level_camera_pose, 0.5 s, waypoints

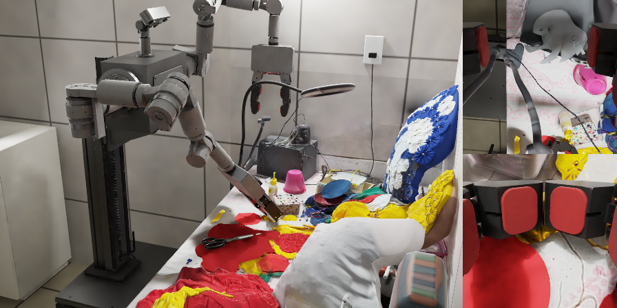R 158 880 1734, 55 78 30, 48 -1 -88, 1. L 168 601 2187, -2 100 -3, 95 1 -31, 106. Camera 890, 0 34 94, 100 0 0
R539720684555578530548499412001 L542650797498600497595501469106

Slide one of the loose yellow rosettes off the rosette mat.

R539720685556578527544499410000
